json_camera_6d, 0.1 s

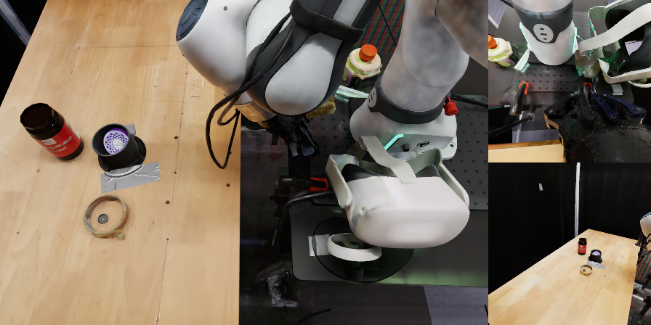R 134 -29 609, 58 43 69, -5 86 -50, 9. Camera 621, 0 -46 -89
{"arm": {"position": [0.134, -0.029, 0.609], "rotation": [0.812, -0.260, -0.523, -0.045, 0.864, -0.501], "gripper": 0.009}}

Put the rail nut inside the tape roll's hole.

{"arm": {"position": [0.091, -0.022, 0.603], "rotation": [0.823, -0.309, -0.476, 0.024, 0.858, -0.514], "gripper": 0.000}}
